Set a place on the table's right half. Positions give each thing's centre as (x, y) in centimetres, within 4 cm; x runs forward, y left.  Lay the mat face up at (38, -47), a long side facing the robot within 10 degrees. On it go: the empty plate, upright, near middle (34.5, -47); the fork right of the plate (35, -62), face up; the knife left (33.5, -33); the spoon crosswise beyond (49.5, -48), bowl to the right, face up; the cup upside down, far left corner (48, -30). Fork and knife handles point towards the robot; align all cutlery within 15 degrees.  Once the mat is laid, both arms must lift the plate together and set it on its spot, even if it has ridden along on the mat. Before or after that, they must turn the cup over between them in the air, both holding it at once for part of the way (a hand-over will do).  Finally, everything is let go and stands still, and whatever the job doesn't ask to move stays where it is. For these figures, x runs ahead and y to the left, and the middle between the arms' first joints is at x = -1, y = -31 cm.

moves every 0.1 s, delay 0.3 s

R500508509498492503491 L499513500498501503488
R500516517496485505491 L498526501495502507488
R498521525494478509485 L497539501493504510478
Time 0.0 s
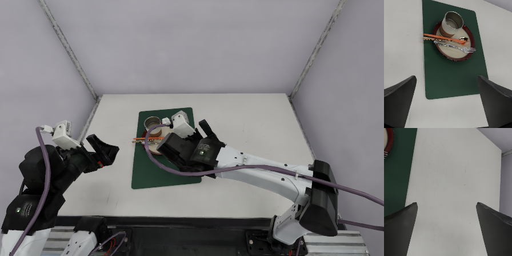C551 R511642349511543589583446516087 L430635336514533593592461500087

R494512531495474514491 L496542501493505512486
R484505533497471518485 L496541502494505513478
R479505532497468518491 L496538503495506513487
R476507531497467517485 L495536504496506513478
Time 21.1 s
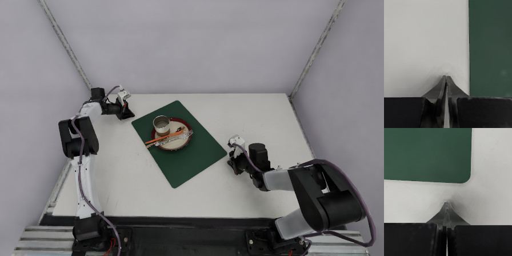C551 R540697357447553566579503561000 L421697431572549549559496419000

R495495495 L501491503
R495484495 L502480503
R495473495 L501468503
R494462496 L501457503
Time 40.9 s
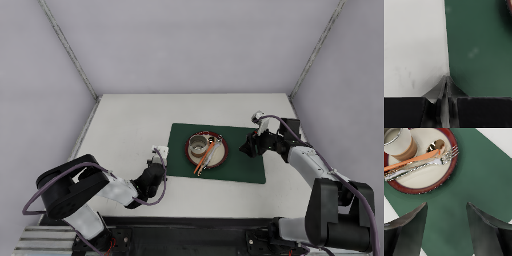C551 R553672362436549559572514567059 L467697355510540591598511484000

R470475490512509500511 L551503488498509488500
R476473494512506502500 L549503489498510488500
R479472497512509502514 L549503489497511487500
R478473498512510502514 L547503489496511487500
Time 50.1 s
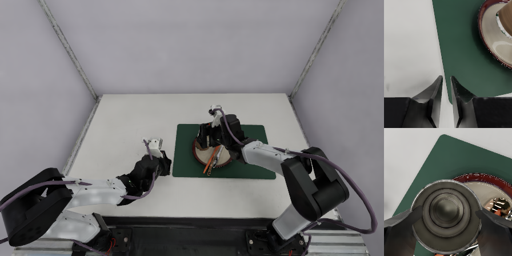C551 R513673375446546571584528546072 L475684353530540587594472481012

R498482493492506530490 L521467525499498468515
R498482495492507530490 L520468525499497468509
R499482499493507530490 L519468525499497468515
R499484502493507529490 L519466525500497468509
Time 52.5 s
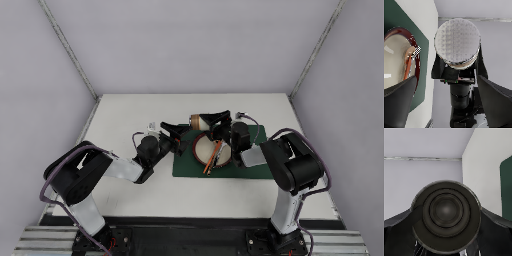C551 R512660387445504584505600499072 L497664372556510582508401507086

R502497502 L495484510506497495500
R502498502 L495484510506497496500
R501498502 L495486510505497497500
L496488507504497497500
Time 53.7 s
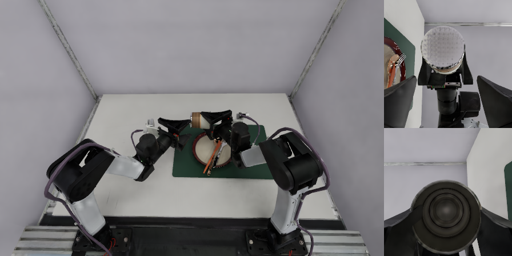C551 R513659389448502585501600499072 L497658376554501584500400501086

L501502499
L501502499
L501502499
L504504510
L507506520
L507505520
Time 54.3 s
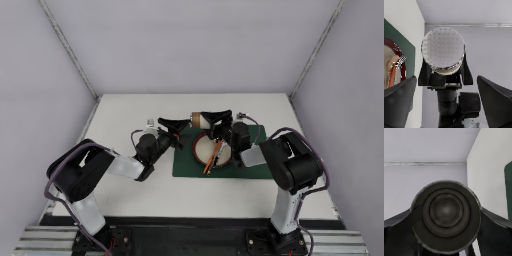C551 R513659389448502585501600499072 L496658376554501584500400501086

L508505520
L507504517
L509502517
L507504514
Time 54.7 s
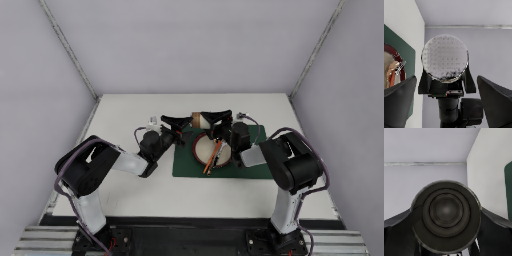C551 R513659389448502585501600499072 L499659380553501585500400501086

L506505511
L505504509
L506503509
L505503509
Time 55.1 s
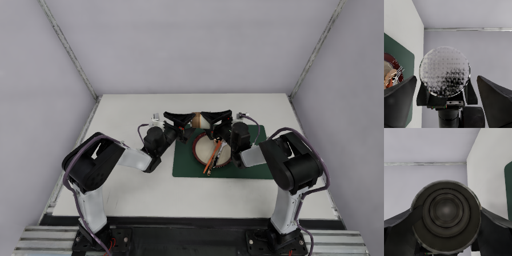C551 R513659389448502585501600499072 L501659385553500585500400500086

L504504506
L503504505
L503504505
L502503504
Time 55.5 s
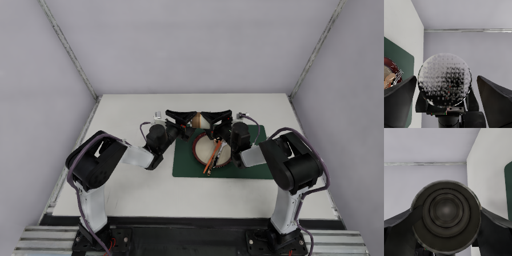C551 R513659389448502585501600499072 L503659388553500585500400500086

L502503502
L500503501499502500466
L500503500499502500466
L500503501499502500474
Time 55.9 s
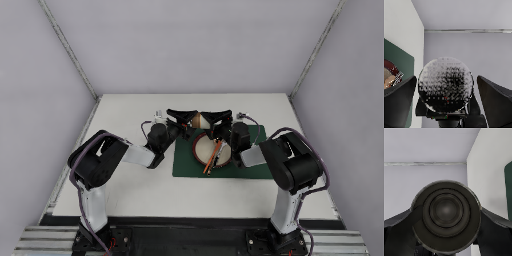C551 R513659389448502585501600499072 L504659389553501585500400501086

L500502500499502500484
L500502500499502500484
L500502500499501500484
L500502500
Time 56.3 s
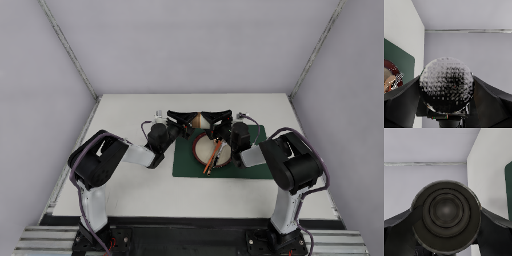C551 R513659389448502585501600499072 L504660389553501585501400501069

L501502500
L500502500
L500502500
L500502500
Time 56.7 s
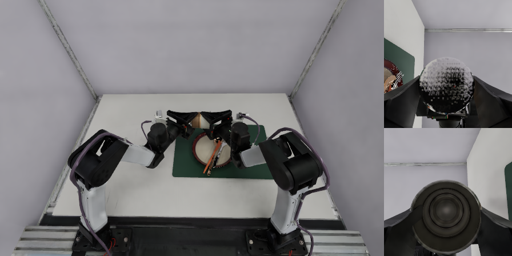C551 R513659389448502586501600499072 L503660389554501584501400501069

L500502499
L500502500
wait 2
R500500499500499500516
R500500499500499500516
R500500499500499500514
L500496500
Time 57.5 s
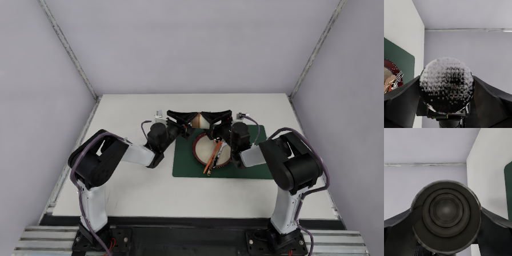C551 R513659389449502586501600498072 L504660389554501584501400501069

L500495500
L499495500
L499495500
R502500485 L499496501
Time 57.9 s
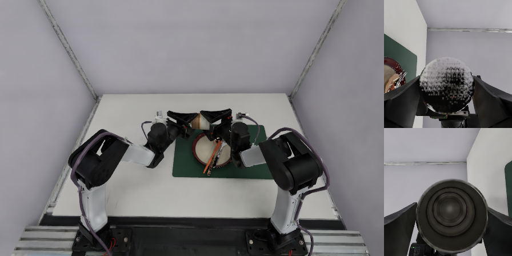C551 R512659388448502585501600498087 L503661389554503584501400503069

R505500471 L499496501
R512502461499499499500 L497497504503501507490
R519503457499499497500 L494499508505503515490
R528507468498495492491 L493500511506505523490
R537514478497492487491 L492497513508506526490
R533517488496494488493 L496490508508506520490
R534529489492492485490 L499484504509507519490
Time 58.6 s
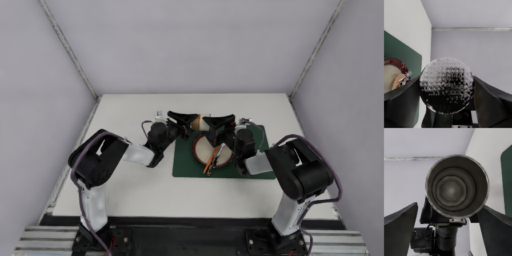C551 R515659379445503584502600498086 L503664390555507583508400503069

R530538485489488482491 L501481503510508519490
R526538485489488483493 L501478503510508517490
R533534488490488482490 L498476506510508518490
R532528489491487482491 L496478507510507519490
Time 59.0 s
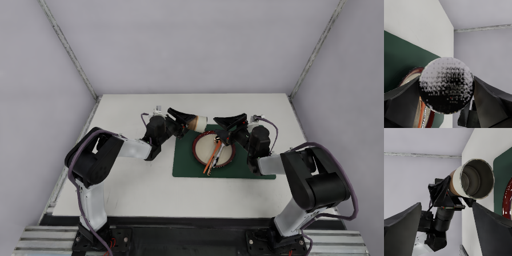C551 R526658378442506581510599500073 L499669394554519582530405502069

R526523489492487484493 L496478506509507517490
R531524488492487483490 L498480505510507518490
R533528485491486483491 L498482504510508520490
R528527485491487485493 L499481504509507517490
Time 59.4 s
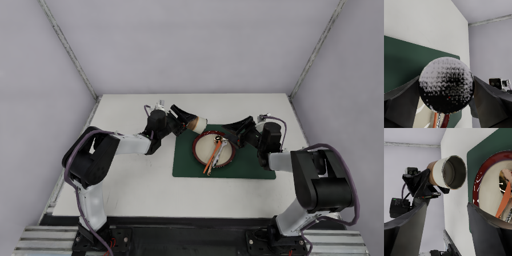C551 R537665377437520575525597495061 L498670396555526579547412496069

R529532485489486483491 L500482505510508519490
R525541484487484482491 L499486505510508522490
R518551485484482480485 L500491505511508525490
R512556484483482479490 L500495506511508527490
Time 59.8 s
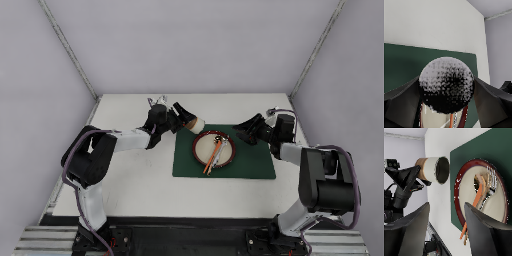C551 R548667378435531569540592498052 L497671399554533578562422490069

R504559481483482479485 L501500506510508529490
R501558482483483478490 L502506505509508530490
R500545482486488482493 L502512505508508531490
R499532481489492488500 L501518504507507532490
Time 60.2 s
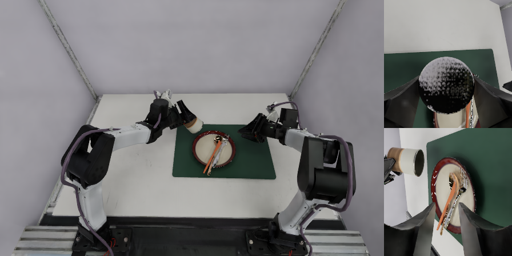C551 R555675380433546558557582500035 L496670401551539577576438480069

R501521480491496493500 L499520504507507533490
R503515484492498496500 L499517505507506532490
R502513485492499497500 L499513506508507532490
R501512486492500497500 L499511508508506531490
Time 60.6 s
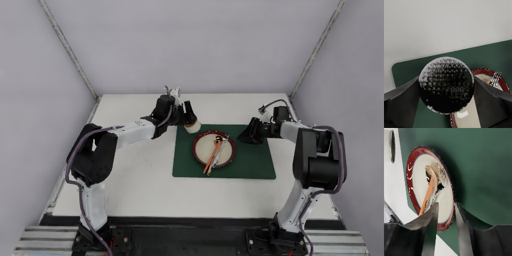C551 R554685379435559547568574502027 L497673402546546576588462471069

R501511488493500498500 L498513506507505524490
R500508491494500499500 L498516503505503516490
R499506493496500500500 L498515500503502509490
R499504496 L499512500502501505490
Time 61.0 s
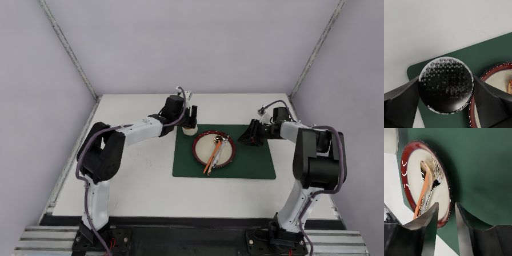C551 R555686377436562545570572501027 L497678404537554576592489463069

R499502498 L501509500502500503490
L501507500
L502505500
L502504499
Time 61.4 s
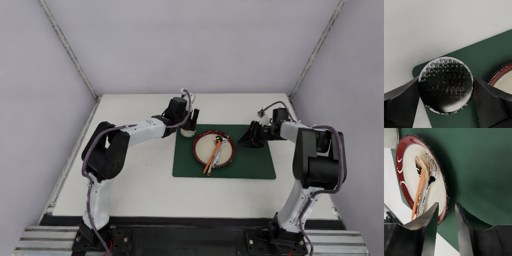C551 R555688375436564542570571498027 L496682405533556576592498461069

L502504498502501502519
L502504498501501502519
L502504498501501501517
L501505497
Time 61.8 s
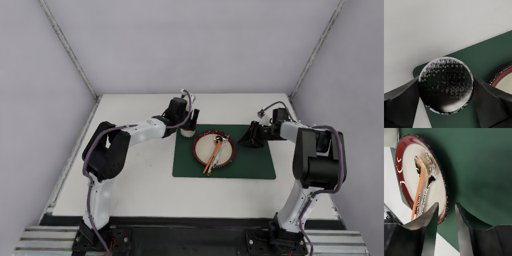C551 R555688375436565542570571498027 L496683405533556576592498461069

L501506496
L500505497
L500503498
L496500490496497494500
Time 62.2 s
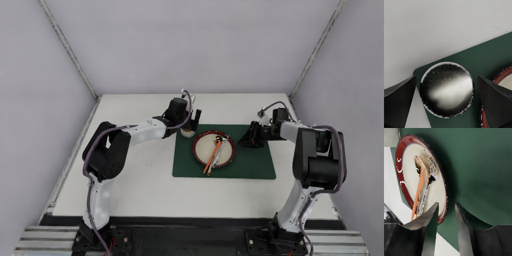C551 R555688375436565542570571498027 L496682405533554577592499461086

L492499481491495487500
L490495473488492481500
L491479471487491475500
L498459472490490470489
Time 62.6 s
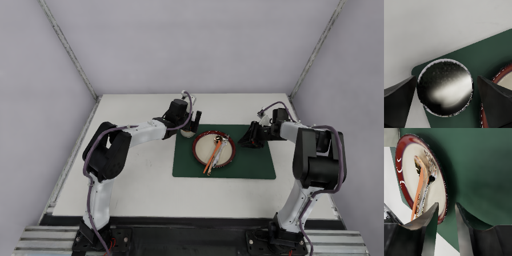C551 R555688375436565542570571498027 L496685404533556576592499461086

L504451472490489468489
L509459469489489467475
L512469468487489468483
L511485469487490470471
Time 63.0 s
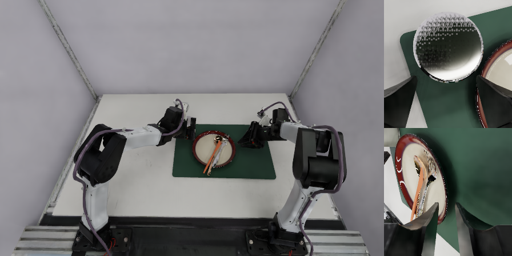C551 R555688375436564542570571498027 L493688393535561571593481470080

L511493473488492472482
L510494479490493475487
L510490486493494477483
L510483492496495480484
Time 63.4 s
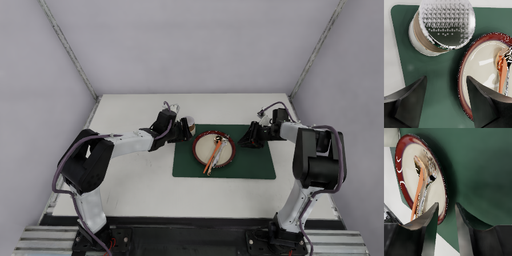C551 R555688375436564542570571498027 L493686384541561568589457485050

L509480496498496482488
L508480497499497484500
L506482497499498485500
L505483497499498486500
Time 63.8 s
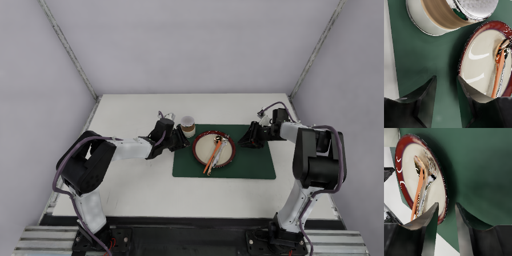C551 R555688375436564542570571498027 L493691378545561565583444496027

L504484497499498487500
L504483500500498489500
L503482502500499491500
L503480503501499492500
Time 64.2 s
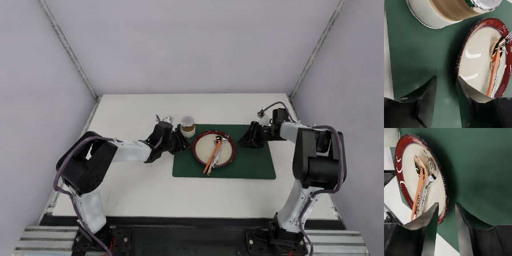C551 R555688375436564542570571498027 L494693376548559564578437499027

L503481503501500493500
L502482503501500494500
L501483502501500494500
L501484502501500495500
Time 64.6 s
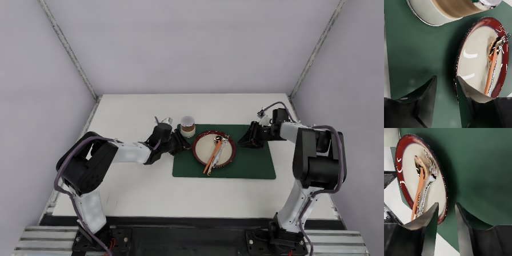C551 R555688375436564542570571498027 L495693375550558565575434501027

L501486502501500496500
L501491501
L501498500
hold
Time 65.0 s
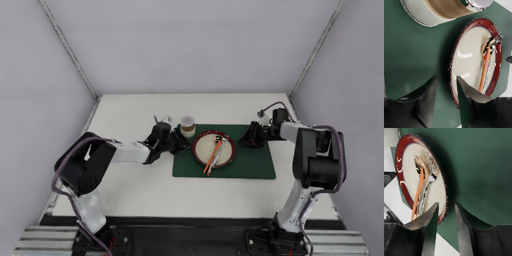C551 R555688375436564542570571498027 L495690376552555565573431500027

L500502500
L499502500
L499502501
L499502501
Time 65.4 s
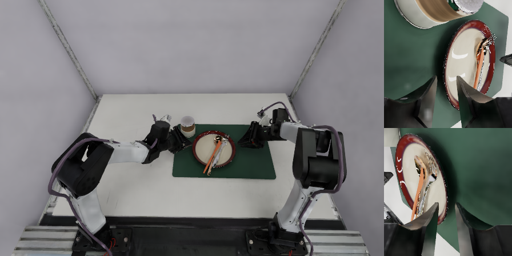C551 R555688375436564542570571498027 L495688376553554565571430500027

hold
L500502500
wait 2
R494506500 L504508500
R489510500 L508513500
R487512500 L510515501
R489512502 L511517501
R494510505 L513516501
R496508507502502498500 L514511502
R497508507502502498500 L514508504
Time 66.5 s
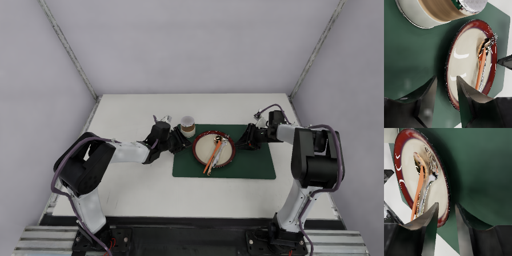C551 R551691374435564540569572498027 L496690376553555564572430500027

R499507506501502497500 L511506505
R499508505501502497500 L511505505502498500500
R500509505501502497500 L511506505
R501508505501502497500 L510505504
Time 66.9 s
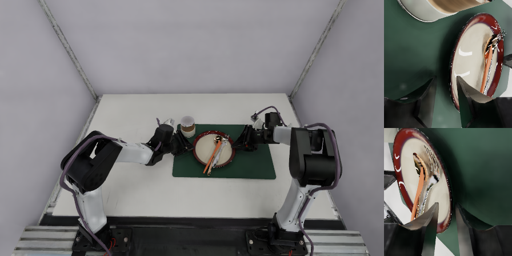C551 R548692374434563540569573499027 L498694375554556563572430500027

R502507505501503497500 L509505504
R503505505501503497500 L507504504
R504504505501503496500 L506503504
R505503505501502496500 L505503504
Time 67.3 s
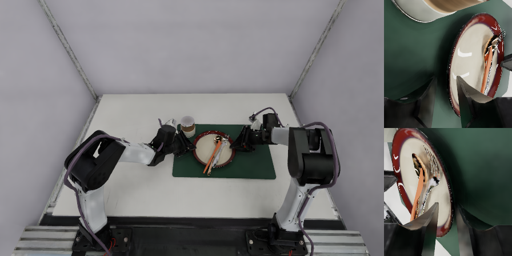C551 R547694374433563540568573499027 L500695375554556564572431500027

R505503505501502496474 L505503503502499500473
R505502505501502497474 L505503503502499500473
R504502504501502497484 L505503502501499500483
R503500503501501498494 L505501501501500500493
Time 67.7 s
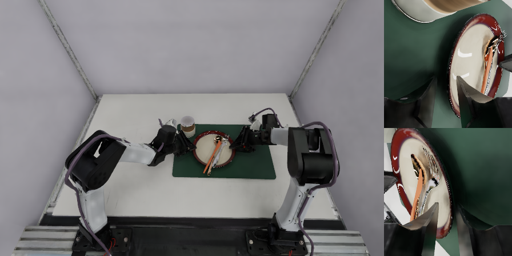C551 R546695374434563540569573498022 L500695375553555564572430500022

R502500503501501498494 L505501501501501500493
R502500503501501498494 L504501500501501501493
R502500502 L504501500
R502500502 L504501499
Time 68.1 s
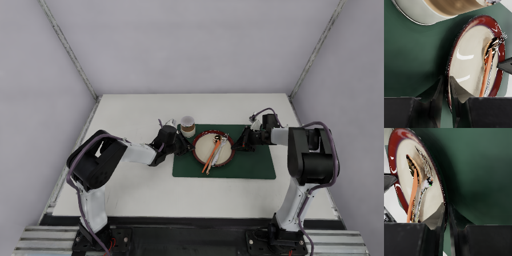C551 R547695374435564541569572498008 L500695376552555565571430502008

L504501499
L503501498
L503501498
L503502497
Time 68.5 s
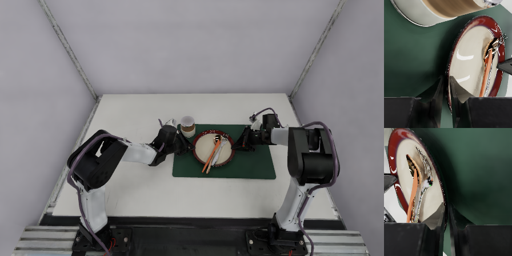C551 R547695375435564542569572498008 L500695377552555565571430502008

L502501497
L502501497
L502501497
L502502497
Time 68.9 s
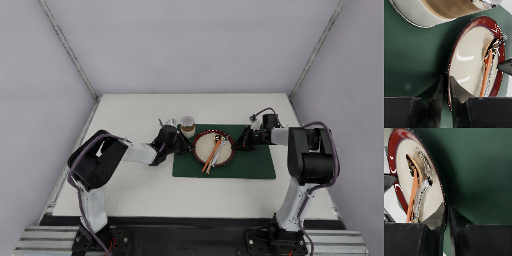C551 R547695375435564542570572498008 L501695377552555566571430502008

L502502497
L502501497
L502501497
R500491500 L503492497
R501482500 L504484497
R502474499 L504475496
R502466499 L504467496
R504463499 L506462495
R506460500503498504493 L508456494502501498493
R512462498504498505493 L513456492504501497492
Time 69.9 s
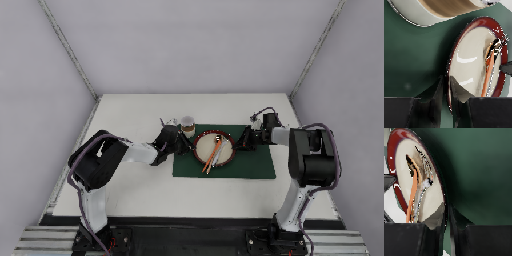C551 R548694374438567542572569496008 L501695376550557565573432503008

R517466496505498506493 L519459490504501496492
R518475494505497506493 L522467489504501495492
R519482493505497507493 L523474489504501495492
R514492495505498507493 L518483491504501496492
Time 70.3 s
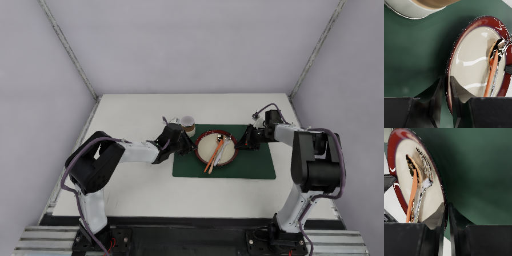C551 R551689372441570540574567494008 L504692374549559564575434504009

R511499497505498507493 L515490494504502495492
R508507499505499506493 L512499497503502495492
R506514501505499506493 L510506499503502495492
R503515503504499506493 L507507500503502495492
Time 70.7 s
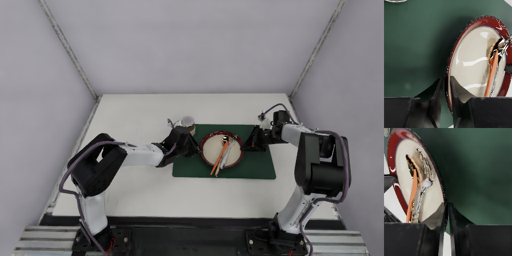C551 R556688369440569539574567495008 L509691370548559565575434504009

R500515504504498507493 L503506500502501496492
R499510505504498507493 L500501500503501496492
R498510503503498506493 L500503498501502496492
R497508500502499506493 L499502496500502496492
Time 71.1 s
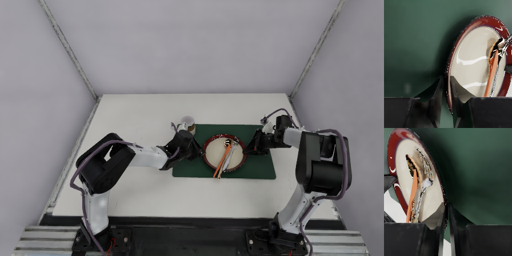C551 R559693368440569541574567495008 L512695370549558565574433503009

R497507499501499505493 L499502495499502497492
R497506498500499505493 L499502494498503497493
R497505498500499505493 L499502494498503498493
R496505498500498505519 L499502493498503498519
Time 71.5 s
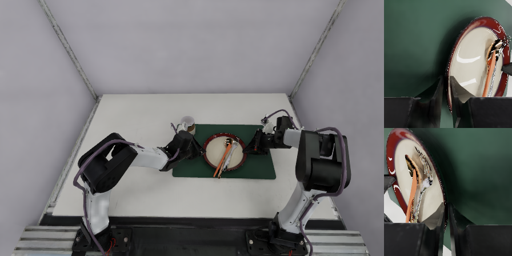C551 R560694369439567543573568497008 L513695371549555568573432501009

R497505498500498505519 L499502494498503498519
R496504498500498505517 L499502494498502498517
R496499497500498505500 L494503499
R496499496499499504500 L492503503499497501500
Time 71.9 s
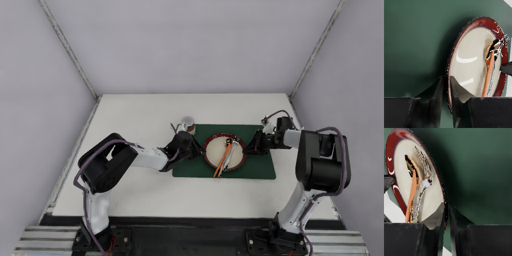C551 R560695369440567543573568497016 L513695371551554567572431500017

R497499496499499504500 L492502504499497502500
R498499496499499503500 L492503504499497502500
R507490497 L484494503499497502500
R516481498 L476485502499497502500
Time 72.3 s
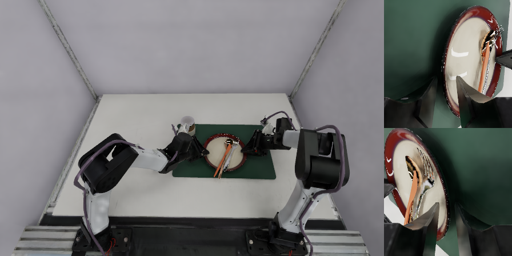C551 R559696369438565543572569498025 L515695369555553565571429498026

R521472499498502497500 L469474496500499505500
R522463503499504493500 L467463491501502507500
R514456505500506487500 L471450480505507512505
R509452504499509480500 L472447470507510517505
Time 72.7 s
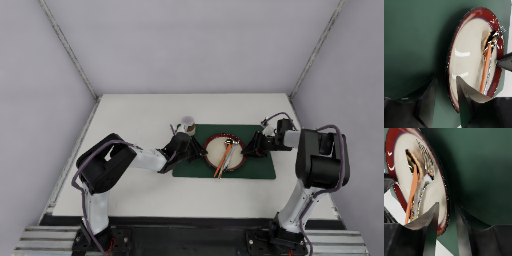C551 R560695367436565541570571497025 L511695369553554565571430500026

R506451504498512475500 L465454462507513522508
R502453505496514473500 L458465459506514526505
R500463503495516474500 L450481464505512527507
R501472502494517476500 L446493470504511527500
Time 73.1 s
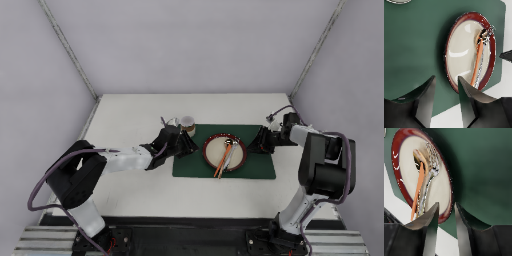C551 R563686367443570542576565494025 L502680365552555565576435494031

R501478500495518478500 L447500476503509526500
R499479501496518478500 L447500480504509524505
R497477503498518478500 L447496482505509523500
R495475505500517478500 L448494482505509521500
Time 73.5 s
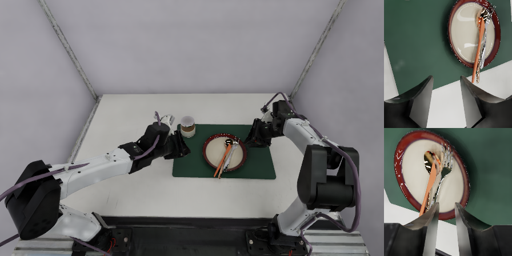C551 R559678368461582542587548487025 L492669355549560563585451480038

R495474506501517478500 L449491482505509521500
R496475505502518478500 L450491482505509521500
R498477504501517479500 L452494482504509520500
R503482504501516483500 L463498485503508517500
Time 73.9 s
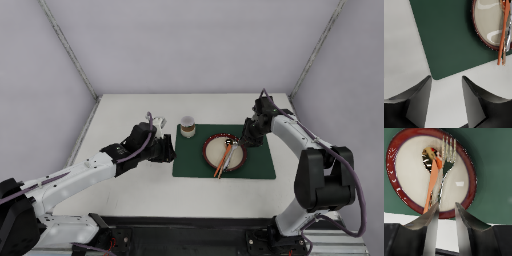C551 R553676366479590539592531478025 L478667350542566563591468472043

R506486504501515485500 L467500487502507515508
R508488504501514486500 L473500488501506513508
R506486504502512486500 L474500489501506512506
R503484506503510487500 L477497490501505510500
